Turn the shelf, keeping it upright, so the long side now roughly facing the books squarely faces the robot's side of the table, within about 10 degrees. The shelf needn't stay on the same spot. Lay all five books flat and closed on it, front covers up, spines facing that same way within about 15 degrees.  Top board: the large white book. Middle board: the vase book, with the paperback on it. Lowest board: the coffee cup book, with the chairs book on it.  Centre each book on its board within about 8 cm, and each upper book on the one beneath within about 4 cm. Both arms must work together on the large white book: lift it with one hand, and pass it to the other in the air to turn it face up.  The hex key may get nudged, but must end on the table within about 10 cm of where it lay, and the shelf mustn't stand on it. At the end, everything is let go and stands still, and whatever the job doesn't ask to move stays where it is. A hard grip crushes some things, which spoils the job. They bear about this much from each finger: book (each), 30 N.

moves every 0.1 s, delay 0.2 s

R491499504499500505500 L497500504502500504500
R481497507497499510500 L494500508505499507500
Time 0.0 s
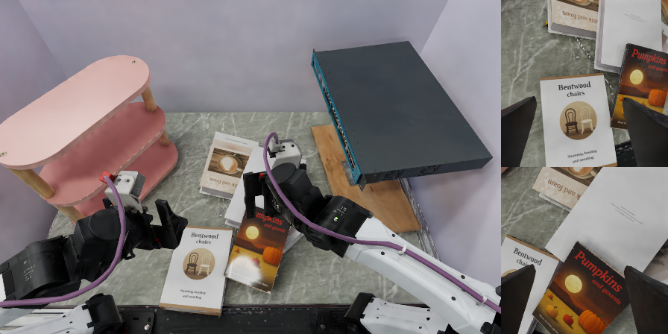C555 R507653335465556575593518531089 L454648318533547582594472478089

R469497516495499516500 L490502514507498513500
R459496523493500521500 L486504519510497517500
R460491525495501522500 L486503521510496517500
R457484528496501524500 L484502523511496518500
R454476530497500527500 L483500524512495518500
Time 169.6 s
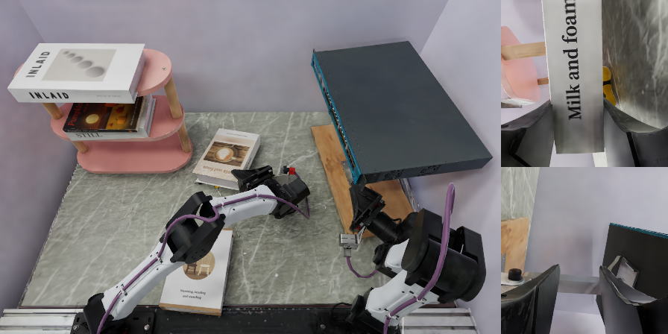C555 R568676352431503573481403486039 L487696376448523582509597479042

L483422494489513483490
L477431494490514483490
L471443497489515484490
L467457497489517485490
L467466496489519486490
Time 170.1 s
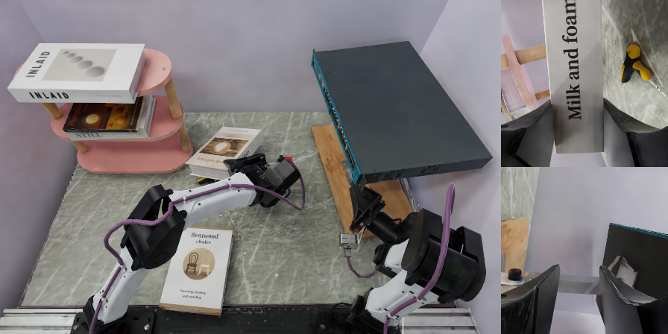C555 R568676352431503573481403486039 L481675372466547582523588459042

L468470493492522485490
L470470493494523484490
L470471491498525484490
L471472490501527483490
L471477487504528484490
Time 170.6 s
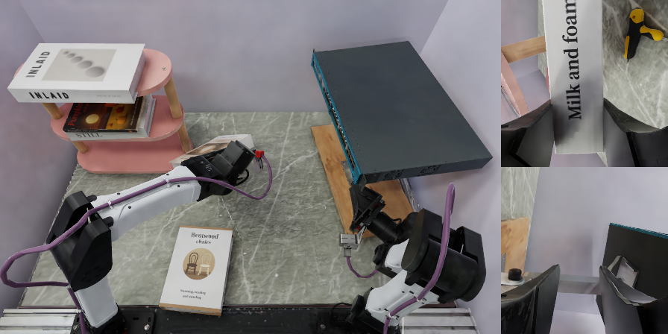C555 R568676352431503573481403486039 L465670368491566575527574438042

L472479485507529485490
L486479492509523488490
L488481492513523490490
L487483491515523490490
L484488489515521492490
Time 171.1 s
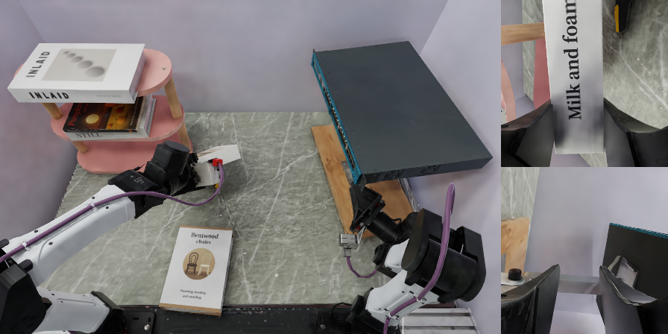C555 R568676352431503573481403486039 L451668361519568571524567430042

L477486487518520493490
L481482489523521492490
L485485489523521494490
L481488488525520496490
L482487489529520498490
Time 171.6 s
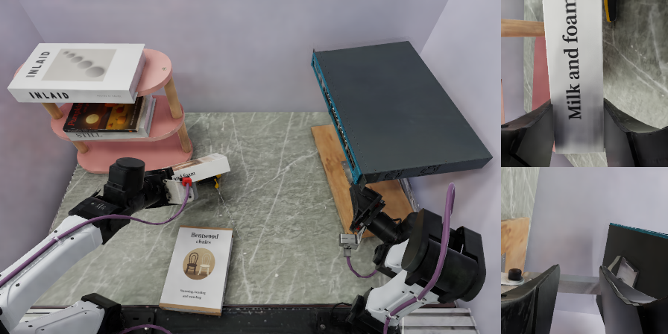C555 R568676352431503573481403486039 L438673353538560571520569431042

L484489489528519499490
L480490489530517503490
L480487491532517505490
L480488492531515506490
L479486492531513509490
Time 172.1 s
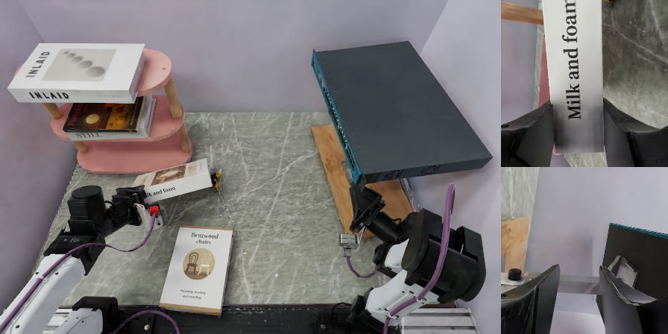C555 R568676352431503573481403486039 L426677347548544576516580442041

L485482494530513511490
L488481494529512512490
L490482494526511511490
L494485495521508510490
L497489496516506508490
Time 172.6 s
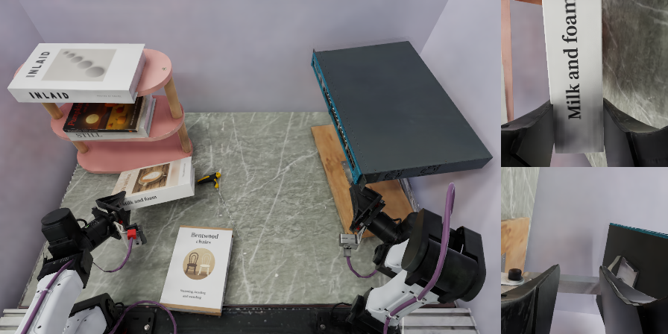C555 R568676352431503573481403486039 L414678344550529582511591461041

L499492497512504507490
L498496496509503506490
L496498497507501505490
L496500496506501505490
L496501496506500504490
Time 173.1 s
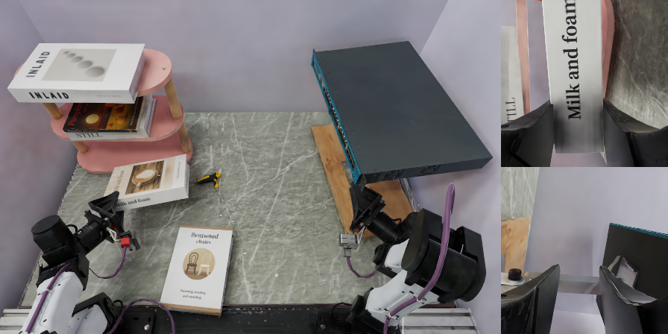C555 R568676352431503573481403486039 L411677344550524583508594468041

L498500496506501505490
L500499497506502505490
L503496498506503505490
L503496498506503505490
L503495498506502505490
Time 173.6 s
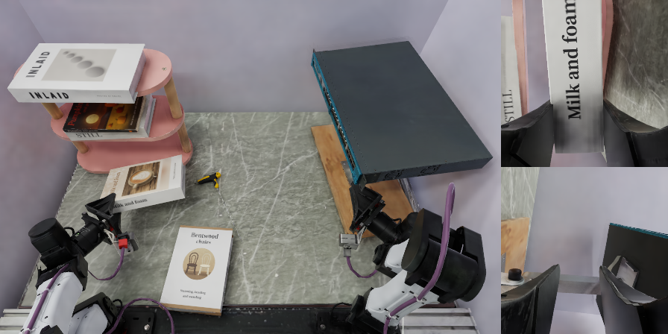C555 R568676352431503573481403486039 L410678343549524584509594468041

L503495498506502505490
L502496499505502504490
L502496499504502503490
L501497500503501502490
hold
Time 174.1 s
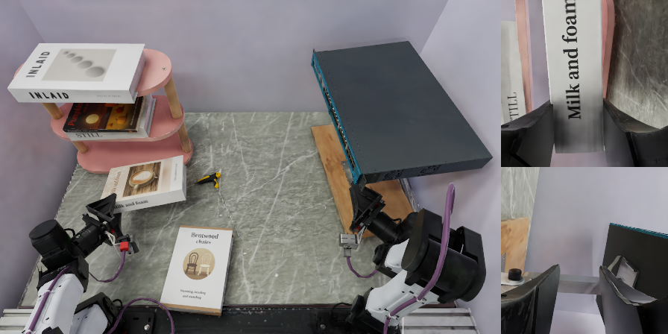C555 R568676352431503573481403486039 L410677343549522584505596471041

hold
hold
hold
hold
hold
